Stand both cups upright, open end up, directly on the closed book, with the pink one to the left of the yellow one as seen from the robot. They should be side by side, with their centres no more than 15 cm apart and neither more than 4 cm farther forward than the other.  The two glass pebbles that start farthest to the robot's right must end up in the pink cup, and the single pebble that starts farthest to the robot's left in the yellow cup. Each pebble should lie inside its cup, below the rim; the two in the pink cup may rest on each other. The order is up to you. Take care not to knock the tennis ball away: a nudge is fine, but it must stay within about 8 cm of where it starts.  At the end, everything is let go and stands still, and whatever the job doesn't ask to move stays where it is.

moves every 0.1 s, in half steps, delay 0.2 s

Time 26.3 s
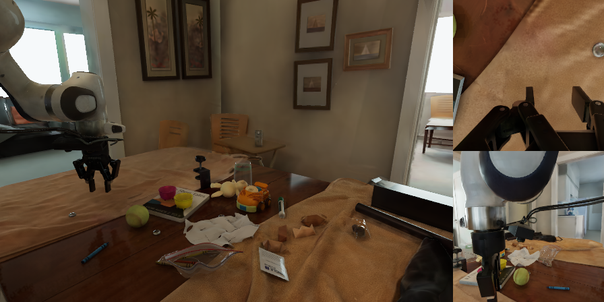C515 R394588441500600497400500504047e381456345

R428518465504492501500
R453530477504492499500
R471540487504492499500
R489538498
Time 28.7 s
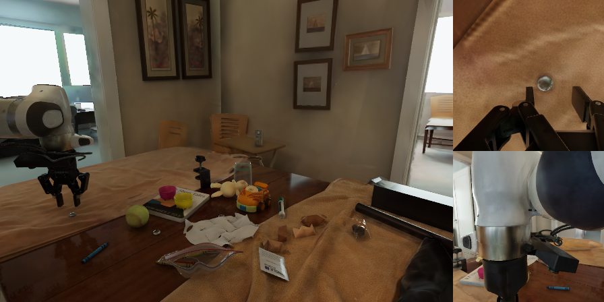C515 R379596434500600500400500495047e378455344

hold
R500504498
R500510500
R500514502
R503518504
R503520506
R503518506
R503518506
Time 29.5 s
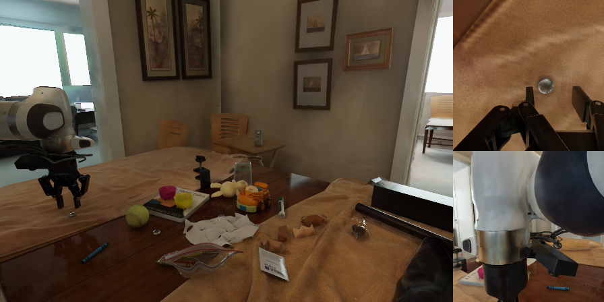C515 R379598434500600499400500495047e377456345

R503520506
R503518507
R503520507
R503520507
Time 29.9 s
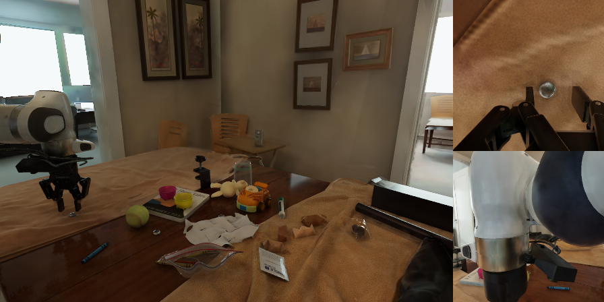C515 R379600433500600498400500495047e377457346

R503518506
R503516507
R502514508
R500512510
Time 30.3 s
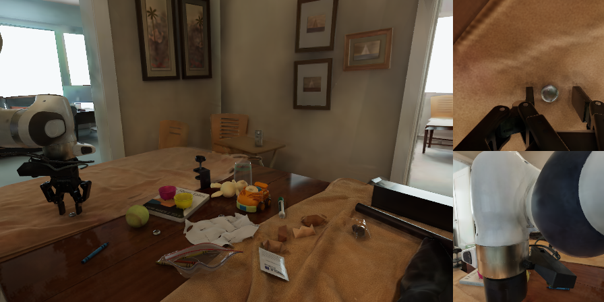C515 R379603433501600498400501495047e376458348

R500512510
R498512513
R498514511
R498516511
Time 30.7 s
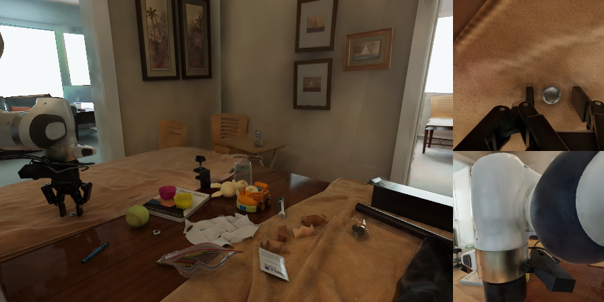C515 R379604434501600498400501495047e376459349

R498518511
R498522511
R496524511
R500500500500500500500
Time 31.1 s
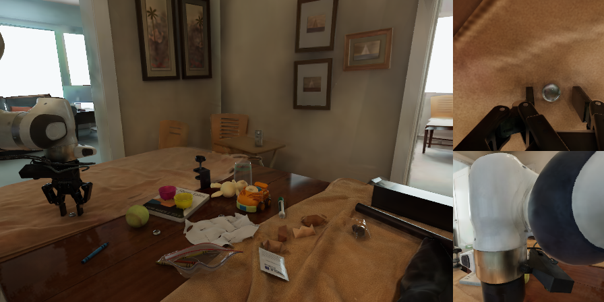C515 R379604435501600498400501495047e376460349

R500500500
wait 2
R503498493
R504496487502502502500
R504496487
R504496487
R504496487502502502460
R502496487502502502460
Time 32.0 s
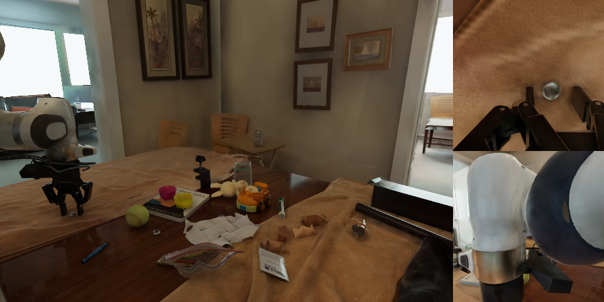C515 R379604435501600499400501495047e376460349

R502496487502502502460
R502498487502500500467
R502500491502500500477
R499500494500500500481
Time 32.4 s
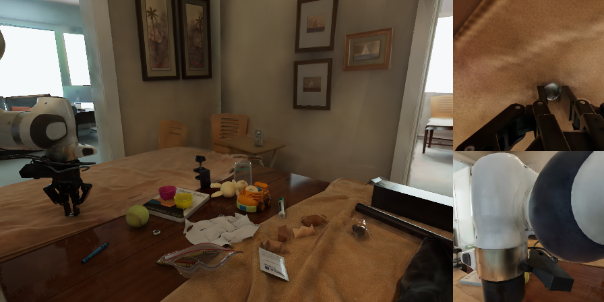C515 R380604434500600500400500496019e377459348

R500500498500500500481
R498498500500500498481
hold
hold
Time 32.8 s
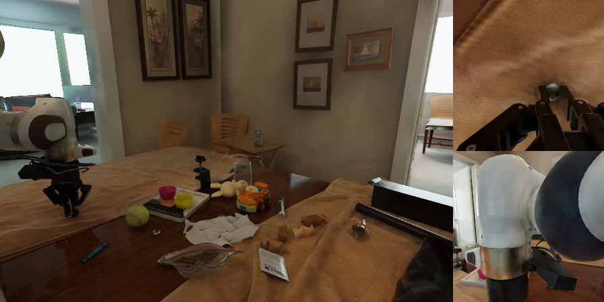C515 R380604433500600500400500496019e377458348

hold
hold
R500472502
R500446502
R525410503
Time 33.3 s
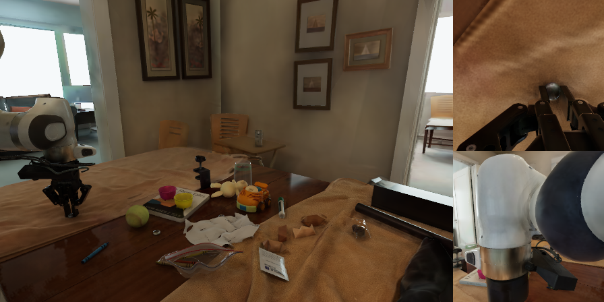C515 R380603433500600500400500495019e378458347

R549382503
R595396504
R627422506
R651458509
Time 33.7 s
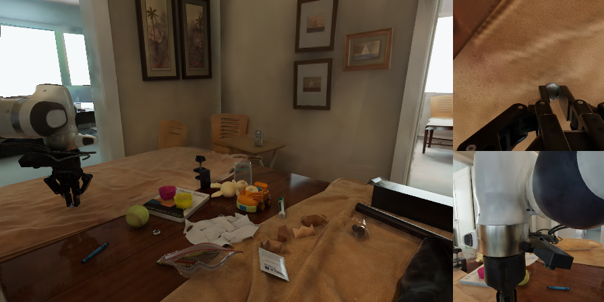C515 R383593435501600501400501496019e379454343

R661486511496496503490
R660498518496494503490
R656502525496494503490
R653506533496494503490
